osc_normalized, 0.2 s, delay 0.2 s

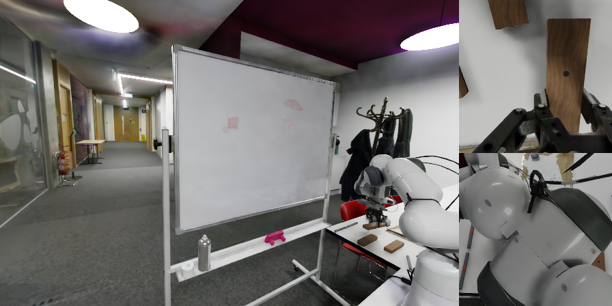R 604 406 50, 0 -3 -100, 20 98 -3, 39. Camera -859 -121 665, 49 86 -13, 87 -49 4

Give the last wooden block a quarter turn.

[-0.003, -0.002, -0.061, 0.001, 0.004, 0.000, 1.00]
